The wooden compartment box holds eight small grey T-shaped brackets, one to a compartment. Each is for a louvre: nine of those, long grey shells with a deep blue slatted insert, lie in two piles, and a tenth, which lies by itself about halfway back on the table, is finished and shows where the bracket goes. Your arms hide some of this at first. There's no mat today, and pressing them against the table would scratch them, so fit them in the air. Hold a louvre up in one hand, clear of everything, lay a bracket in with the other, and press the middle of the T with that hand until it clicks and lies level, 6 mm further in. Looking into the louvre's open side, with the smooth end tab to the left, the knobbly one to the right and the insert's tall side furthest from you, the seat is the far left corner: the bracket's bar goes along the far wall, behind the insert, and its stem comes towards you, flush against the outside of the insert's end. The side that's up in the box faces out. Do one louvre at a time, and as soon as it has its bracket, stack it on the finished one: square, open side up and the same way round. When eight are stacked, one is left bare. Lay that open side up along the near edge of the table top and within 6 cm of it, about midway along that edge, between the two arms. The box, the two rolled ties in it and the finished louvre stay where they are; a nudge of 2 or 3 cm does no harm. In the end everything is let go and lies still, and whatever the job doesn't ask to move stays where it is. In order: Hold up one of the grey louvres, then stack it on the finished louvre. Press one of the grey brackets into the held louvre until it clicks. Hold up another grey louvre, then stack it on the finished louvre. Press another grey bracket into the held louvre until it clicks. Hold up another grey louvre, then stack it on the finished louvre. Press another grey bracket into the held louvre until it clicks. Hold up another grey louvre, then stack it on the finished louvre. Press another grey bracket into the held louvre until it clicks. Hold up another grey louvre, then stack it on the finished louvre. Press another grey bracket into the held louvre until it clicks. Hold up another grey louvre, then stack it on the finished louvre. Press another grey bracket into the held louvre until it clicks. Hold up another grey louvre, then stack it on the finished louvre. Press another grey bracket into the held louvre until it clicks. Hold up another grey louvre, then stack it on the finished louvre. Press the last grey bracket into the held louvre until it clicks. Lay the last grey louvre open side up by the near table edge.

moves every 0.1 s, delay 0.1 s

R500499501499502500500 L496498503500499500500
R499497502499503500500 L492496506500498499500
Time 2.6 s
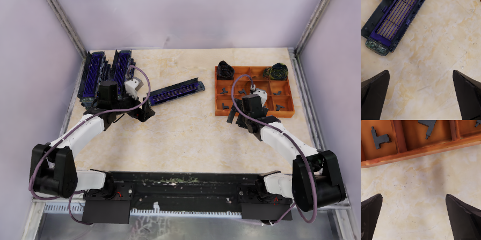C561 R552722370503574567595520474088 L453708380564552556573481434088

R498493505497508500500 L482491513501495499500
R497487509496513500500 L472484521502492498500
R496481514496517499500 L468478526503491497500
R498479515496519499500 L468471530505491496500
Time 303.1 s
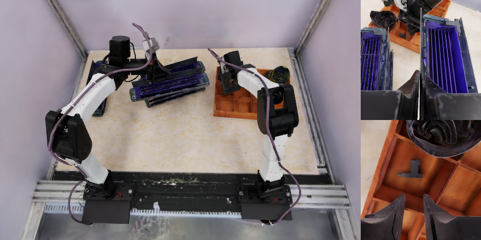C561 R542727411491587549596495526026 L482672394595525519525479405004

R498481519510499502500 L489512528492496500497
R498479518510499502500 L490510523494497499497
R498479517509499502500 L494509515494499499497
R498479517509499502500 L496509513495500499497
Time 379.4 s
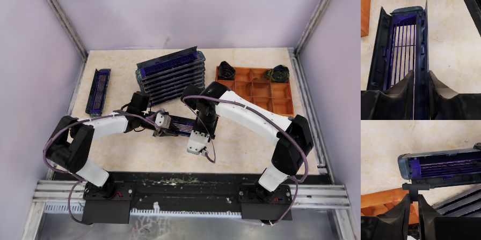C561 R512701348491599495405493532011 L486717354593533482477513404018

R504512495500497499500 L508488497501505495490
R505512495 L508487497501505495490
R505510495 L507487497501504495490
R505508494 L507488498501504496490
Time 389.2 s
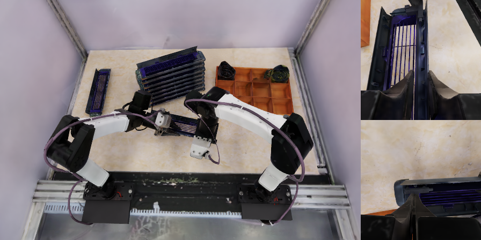C561 R512710343489598481404495529000 L488715353593530478473515405018

R500514500496500496500
R499515500496500496500 L500498502
R499515500496500496500 L500498501
R499515500496500496500 L500498502
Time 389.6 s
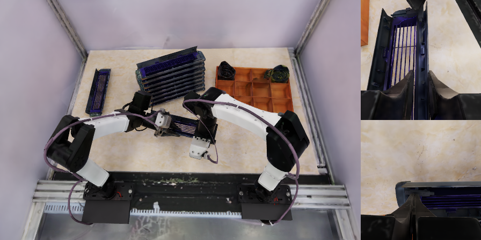C561 R512713343492597478404499529000 L488715352593530478473514405018

R499514500496500496500 L501497502
R499512500497500497500 L501497502
R499511501498500497500 L501497503
R500509501498500497500 L502496503
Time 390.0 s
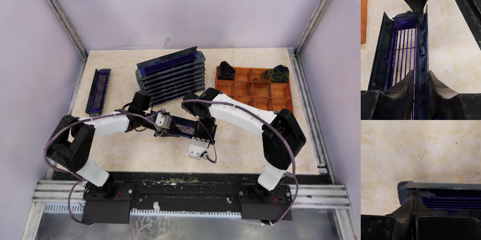C561 R512714343493597476404500528000 L487716352592531478473513405018

R500509501498500497500 L502495503
R500509501498500497500 L502495502
R500509501498500497500 L502496503
R500508501498500498500 L502495503
R500505500 L503495502502501497490
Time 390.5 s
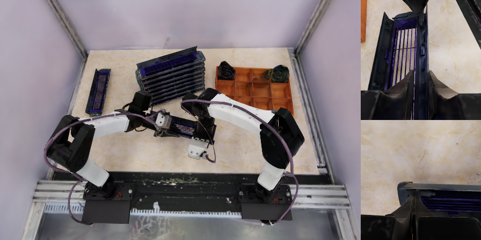C561 R512716343494597475404501528000 L487716352592532479474512404018

R501502500 L503494502502501497490
R501502499 L503493502502501497490
R501502499 L503493502502501497490
R501502499 L503494502502501497490
R501502499 L503494501502501497490
R501502499 L503494502502501497490
R501502499 L503494502502501497490
R501502499 L503494502502501497490
R501502499 L503494501502501497490
R501502499 L503495501502501497490
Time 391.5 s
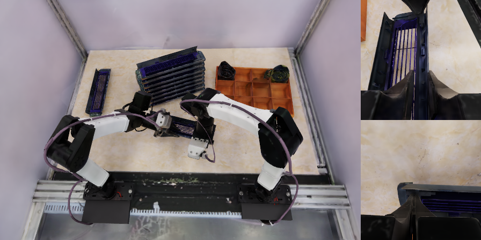C561 R512716344495597475404502528000 L487716352592532479474512404018

R501502498 L502495501502501497490
R500503498 L502496501502501498490
R500503497 L502496500
R500503497 L502496500
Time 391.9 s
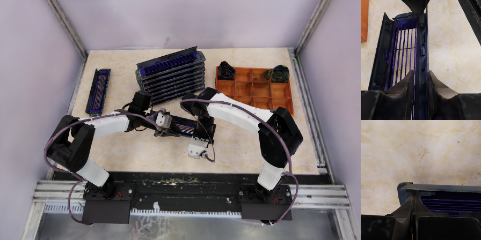C561 R512716344495597476404502528000 L487716353593532479474513404018

R500503497 L501496500
R500503497 L501496500
R500503497 L501496500
R500503497 L501496500
R500503497 L501496500
R500503497 L501496500
R500503497 L501496500
R500503497 L501496500
R500501497 L501496500
R500499497500500501500 L501497500
R500492498502500502500 L501497500
R500485498503500504500 L501497500
R500476498504500505500 L501497499
R500469498504501506500
R499463498504501506500 L498502499
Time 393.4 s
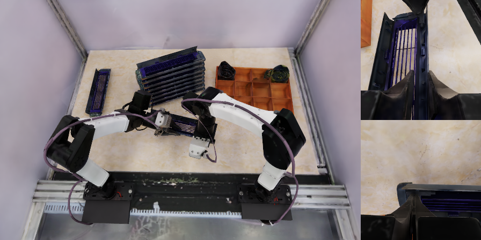C561 R513712344494597478404500528000 L488713353594528479473517405018

R498459499504501506500 L497507499497499503490
R497461498504501505540 L496513499495498505490
R498464497504501505540 L494518498494497508490
R500470492505501506540 L492521498492495510490
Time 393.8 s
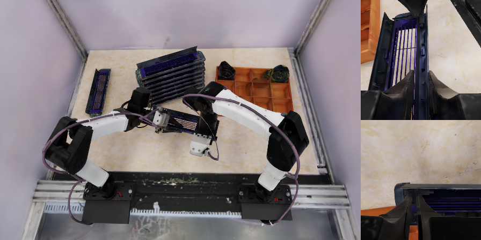C561 R515706343496597477404503529023 L490709354594523477471523407018

R492472494509501511513 L492519499492494510490
R498473487510501510508 L490510502492492510490
R503476482511502509500 L487502505492490510490
R506482482509503507500 L484489510492487510490
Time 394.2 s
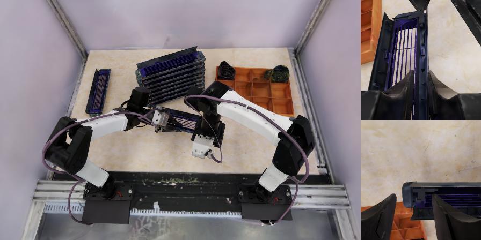C561 R516701340493598481404499529050 L490707354595523477472524407018

R505485486509504506500 L482482514491485510490
R502487494508504505500 L482490514489484511490
R501490498508503504500 L481494515487483512490
R500490500507503504500 L481497515485482513490
